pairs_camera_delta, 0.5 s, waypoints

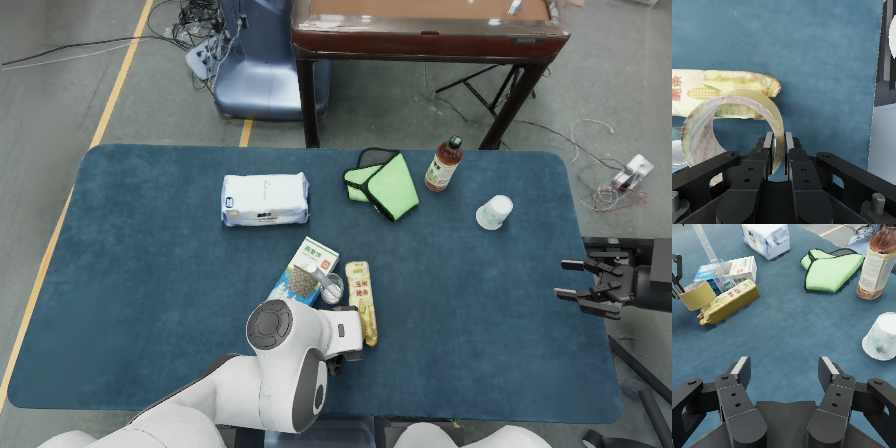R 451 107 705, -70 -2 71, 51 -71 49, 61. L 12 260 774, 32 38 87, 9 90 -43, 9. Camera 918, 0 -38 -92

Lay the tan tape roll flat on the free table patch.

R: position x=+8 y=-10 z=+5 rotation rx=+7.4 ry=-14.6 rz=-10.6 | L: position x=+44 y=-13 z=-39 rotation rx=+2.4 ry=-15.3 rz=+11.7 grip=-9
